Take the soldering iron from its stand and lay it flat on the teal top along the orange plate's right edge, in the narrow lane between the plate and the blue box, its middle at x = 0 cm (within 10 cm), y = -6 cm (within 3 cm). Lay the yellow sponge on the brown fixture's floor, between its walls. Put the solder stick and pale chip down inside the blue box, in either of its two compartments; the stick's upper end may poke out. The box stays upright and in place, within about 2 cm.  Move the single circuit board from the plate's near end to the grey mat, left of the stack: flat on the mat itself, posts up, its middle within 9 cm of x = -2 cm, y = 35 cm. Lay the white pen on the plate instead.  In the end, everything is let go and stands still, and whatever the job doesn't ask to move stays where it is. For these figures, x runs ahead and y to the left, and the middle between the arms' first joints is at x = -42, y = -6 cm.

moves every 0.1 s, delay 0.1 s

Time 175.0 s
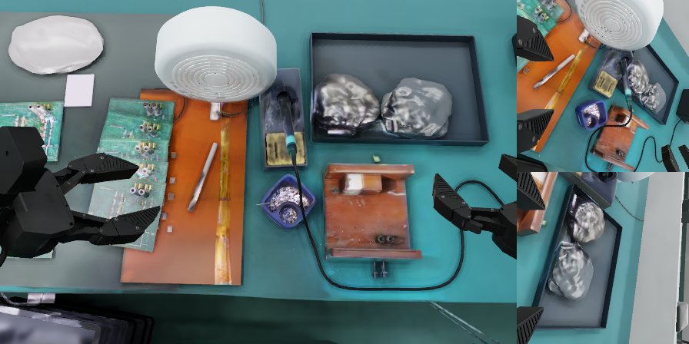C573 R581659304475558577596503528108e589646179 L464640287558575533550500413060e368583207

R512501498499502497500e539477488
R512500499499502497500e540474489
R510500499500503498500e541471489
R505499499e539471489
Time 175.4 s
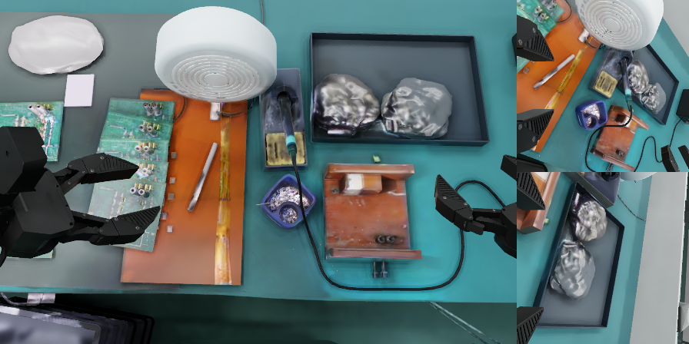C573 R583659304477559577596501528108e598642176 L464640287558575533550500413060e368583207

R504500499
R504501498
Re516487498
R500498501e516487498
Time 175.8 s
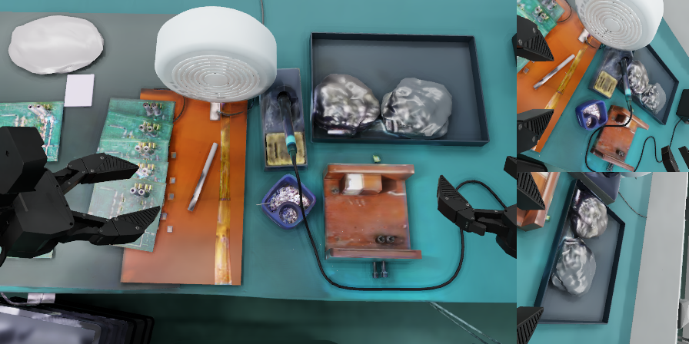C573 R584659304478559578596501527108e603638174 L464640287558575533550500413060e368583207

hold
hold
hold
hold
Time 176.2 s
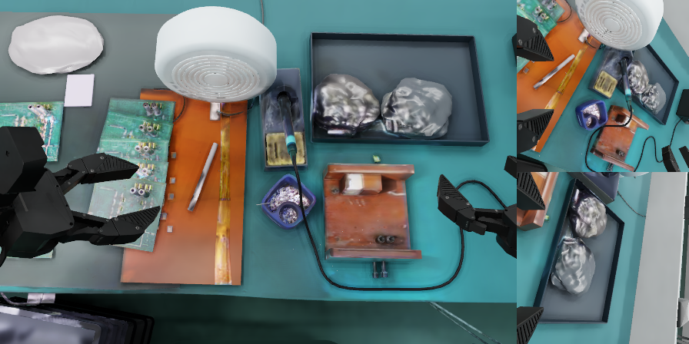C573 R584659304478559578597501526108e605636174 L464640287558575533550500413060e368583207

hold
hold
hold
hold
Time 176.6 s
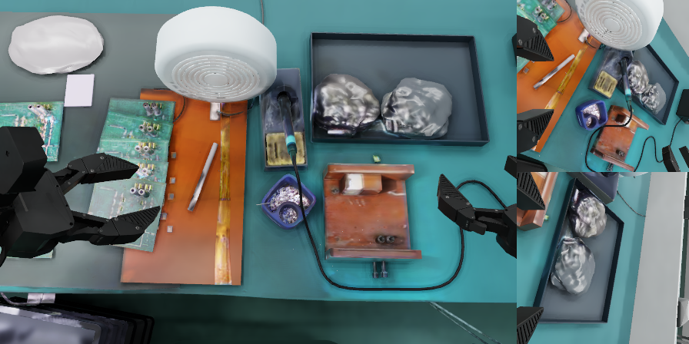C573 R584659304478559578597501526108e605636176 L464640287558575533550500413060e368583207

R486498504495501501491
R472496509491503502491
R473488513496501502493
R472487515496501502485
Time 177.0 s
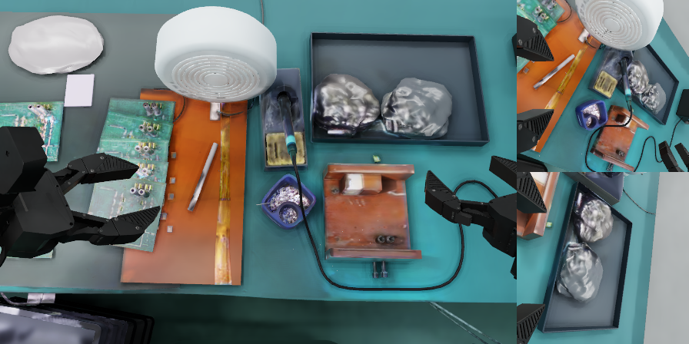C573 R577659305480566573597505523100e601639187 L464640287558575533550500413060e368583207

R470492513492504502488e481504555
R459485518492503504491e491492556
R478492511494502502500e503488533
R474492511493502502487e496489536
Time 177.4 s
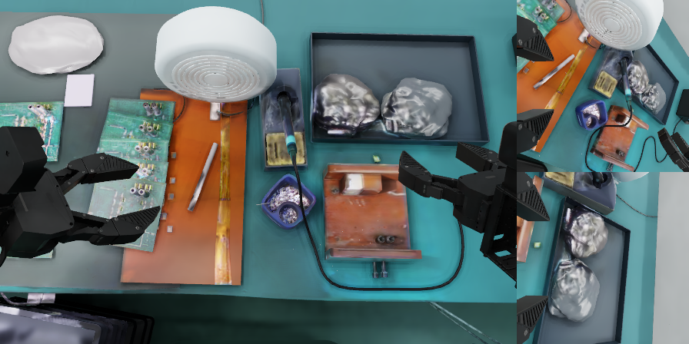C573 R567657309481573566598509518088e595639204 L464640287558575533550500413060e368583207

R469493513491503502488
R461493515490502504490
R476496509494501502500e511482520
R478496509495501500487e513479518
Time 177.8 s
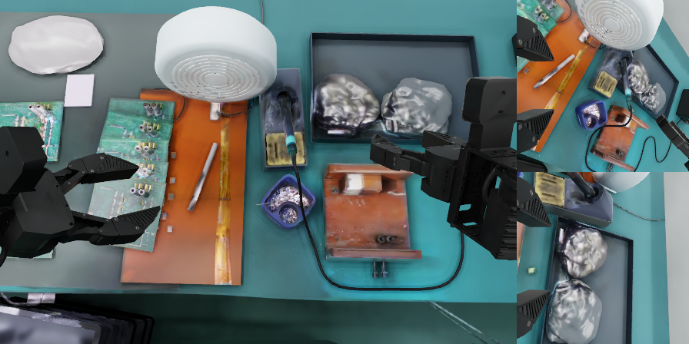C573 R555655313481579558598515512077e594634217 L464640287558575533550500413060e368583207

R474495510492503500488
R464493512490503502491
R477494508495501501500e500482521
R476495508495501501488e501480520
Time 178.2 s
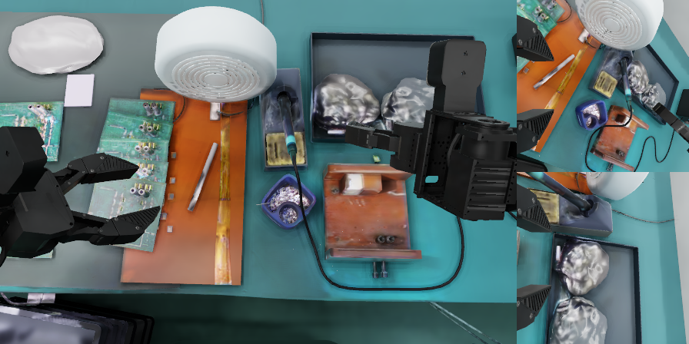C573 R544654316481585549598518506065e593627227 L464640287558575533550500413060e368583207

R474496510492503500488
R463494512490503502491
R476495508495501502500e493482520
R477498507495501501491e496481517
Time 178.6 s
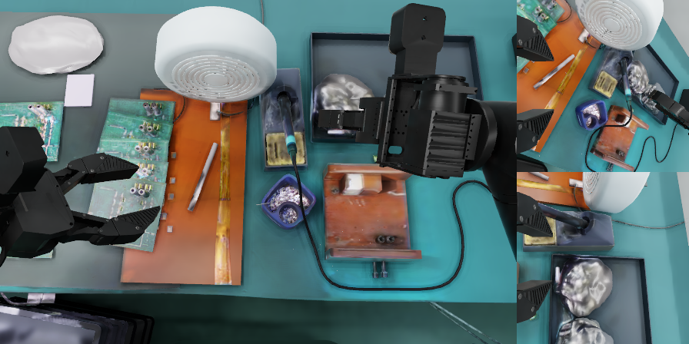C573 R533652320481590540598521499054e589621236 L464640287558575533550500413060e368583207

R479501507493503500492
R472500507493502501494
R478500506495502501500
R484500504497501501500e499483511
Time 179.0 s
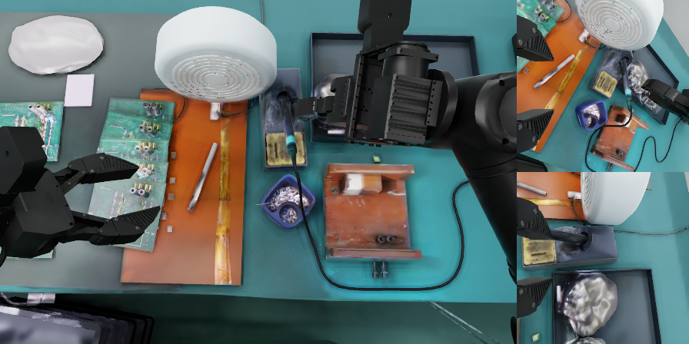C573 R526654322482593532598521493047e585616242 L464640287558575533550500413060e368583207

R487501502497501501500e504481509
R495501504498501499500
R491501503498500500500
R490500502498500500500
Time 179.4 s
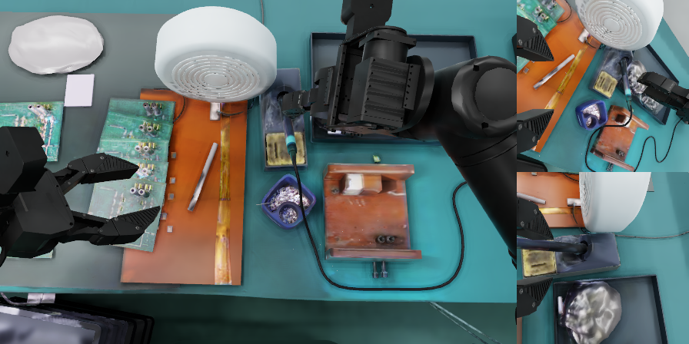C573 R522655323482594528597522491047e584611245 L464640287558575533550500413060e368583207

R491500502498500500500e502484507
R491500502498501501500e505481507
R497500503
R496500501499500499500
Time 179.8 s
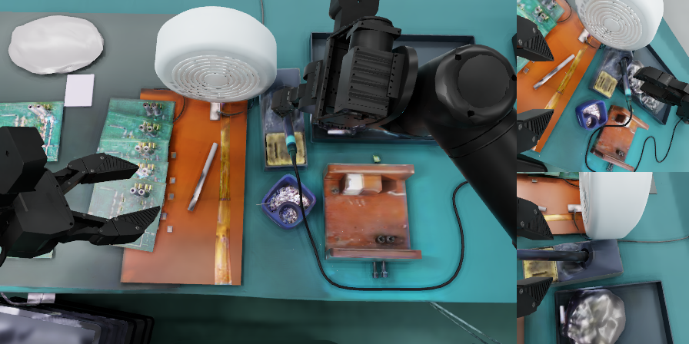C573 R519655323481595526597522489047e583607247 L464640287558575533550500413060e368583207

R496500501
R498499501e502493502
Re503494501
R501498501
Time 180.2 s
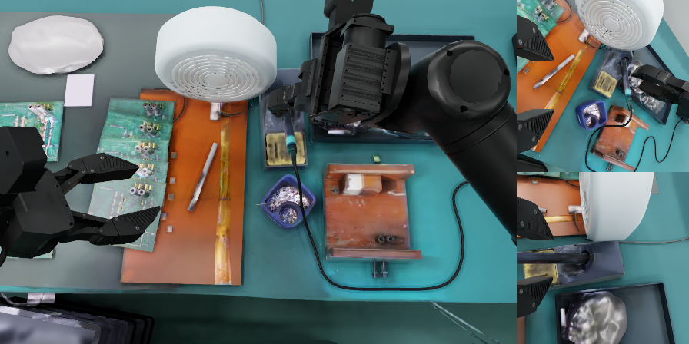C573 R518655324482595525597522488047e583606248 L464640287558575533550500413060e368583207

R499498500
R498499500
hold
hold
hold
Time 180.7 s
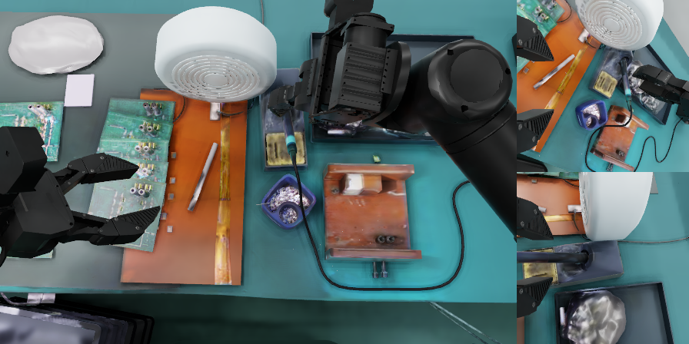C573 R518655324482595525597522489047e583605248 L464640287558575533550500413060e368583207

hold
R498506498500500500492
R496512496500500500492
R496515494499500500494
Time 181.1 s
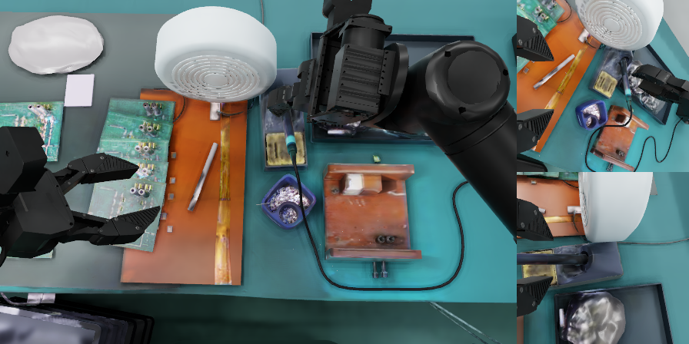C573 R517656323481595526597522489041e583605248 L464640287558575533550500413060e368583207

R497512495e506497499
R498509496e507494500
R502507498
R500507497
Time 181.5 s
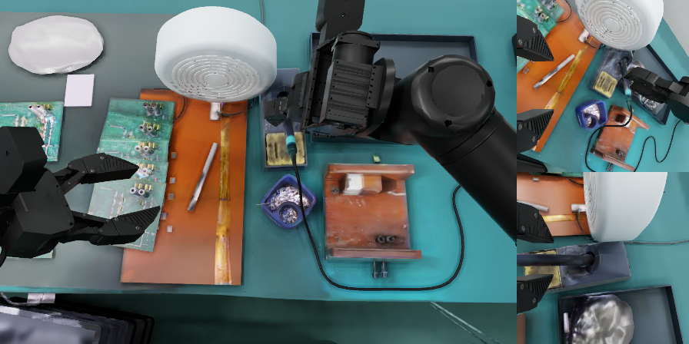C573 R515660322481595525597522489040e584605248 L464640287558575533550500413060e368583207

R499507497
R499509497
R500507497e505495500
R500504498500500500461e505494500
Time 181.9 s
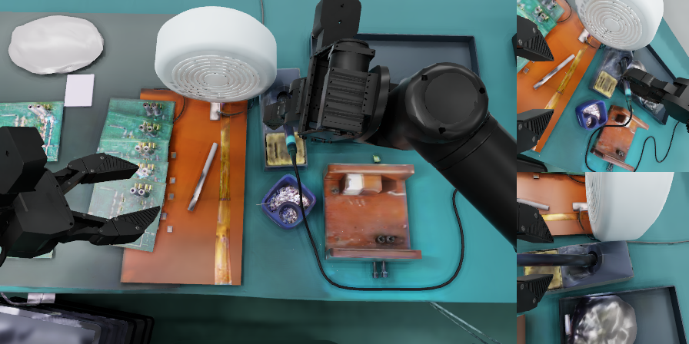C573 R514663320481595525597523489040e585606247 L464640287558575533550500413060e368583207

R503500501501500499461
R502500500500500500471
R501501500500500500485
R501501500500500500485
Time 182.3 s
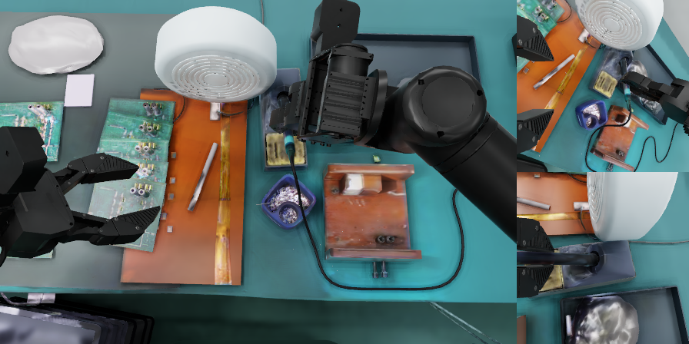C573 R515663321481595525597522489016e586605247 L464640287558575533550500413060e368583207

R501501500500500500485
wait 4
R501493487
R501485475
R499479467
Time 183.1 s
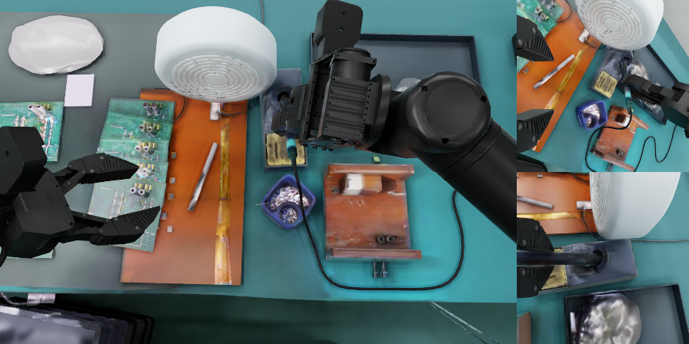C573 R516660316482595525597521488016e589605246 L464640287558575533550500413060e368583207

R498478466
R498478465e522488492
R498478465e522483493
R496484467505499500490
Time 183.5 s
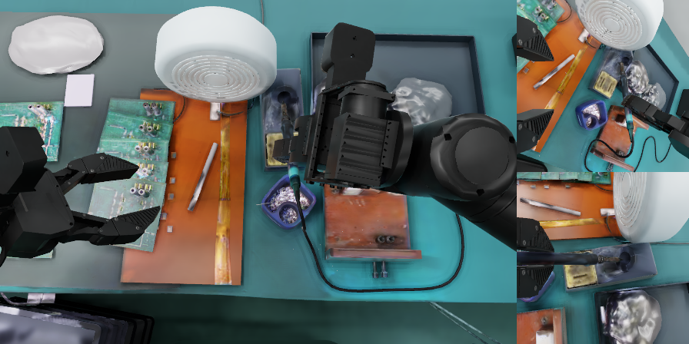C573 R516652302481595525597522488016e597604242 L464640287558575533550500413060e368583207

R489493467508500500490
R491500475504499500490
R486510481507498501490e506500495
R482518485513501502490e505506493
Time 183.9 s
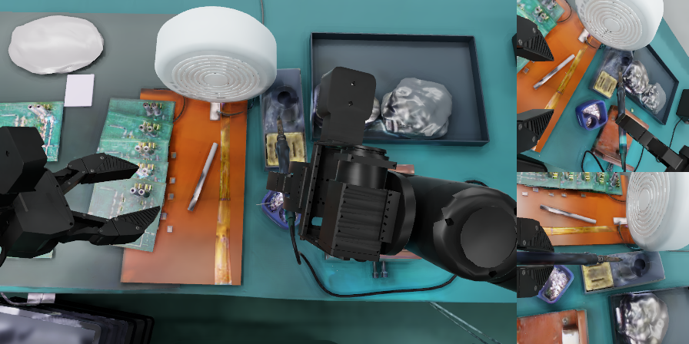C573 R512651294481591536596525490016e601605238 L464640287558575533550500413060e368583207

R484517482510499501490
R483519481509498501490
R480521483513500501490
R481521479508499501490
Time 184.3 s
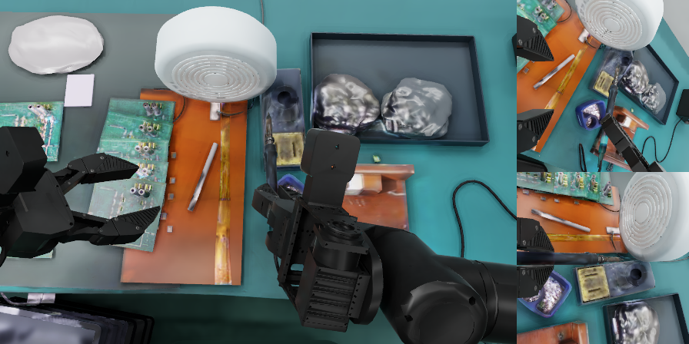C573 R505657289480581554596527494016e600610236 L464640287558575533550500413060e368583207

R481522479508498502490e490519496
R479521484513500502490e486524493
R482522480508499501490
R487525482504499500490
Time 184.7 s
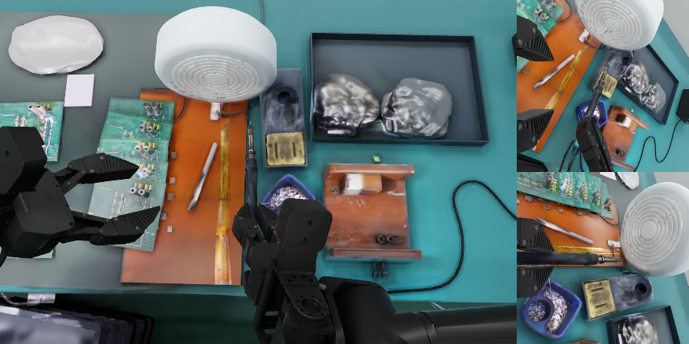C573 R498665282477572565595530500016e596619233 L464640287558575533550500413060e368583207

R492523489505500500490
R491525486504499501490
R493520489503500501490
R495514492
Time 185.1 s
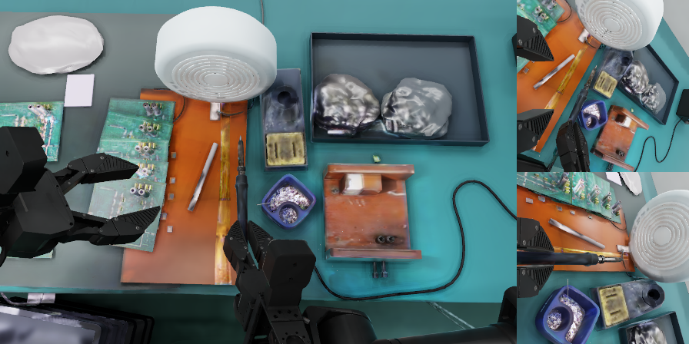C573 R496673279477567571595531502016e593626229 L464640287558575533550500413060e368583207

R499510496
R502509499e502507490
R503509499e503507490
R503508499
